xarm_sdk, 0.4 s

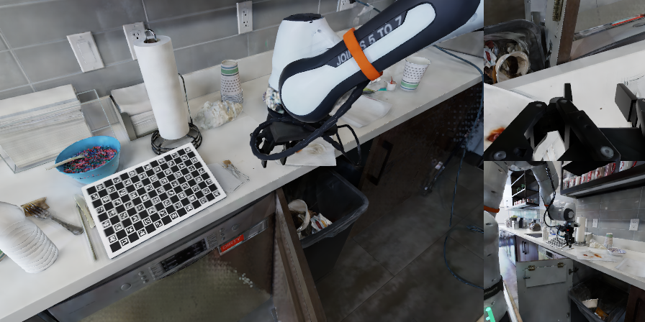R 586 182 66, 8 9 -99, 26 96 11, 50. Camera 167 508 525, 66 -37 -65, -52 -85 -5
arm.set_servo_cartesian([586.3, 182.3, 66.2, 173.8, 3.2, 164.7])
arm.set_gripper_position(481)

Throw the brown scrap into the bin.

arm.set_servo_cartesian([641.0, 224.8, 70.9, 177.0, 0.7, 168.7])
arm.set_gripper_position(475)
